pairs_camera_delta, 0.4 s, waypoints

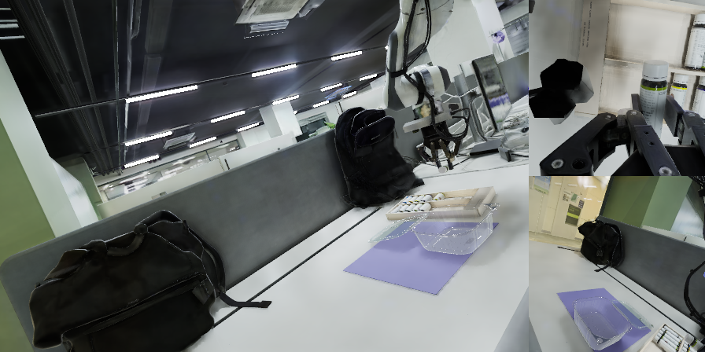R 608 -30 877, 25 97 -5, -62 20 76, 23. Camera 377, -38 -93 -5

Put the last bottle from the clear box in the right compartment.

position x=+16 y=+44 z=+31 rotation rx=+0.0 ry=+5.1 rz=+2.2 grip=-23
